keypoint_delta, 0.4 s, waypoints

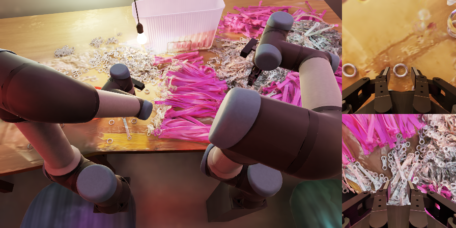R 341 720 599, 0 100 0, 61 0 79, 30. L -219 916 576, 0 100 0, 85 0 -53, 38. Camera 942, -2 86 51, 100 2 0

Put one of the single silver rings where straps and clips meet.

R500500500497500496503500504 L501504500499500501499500501
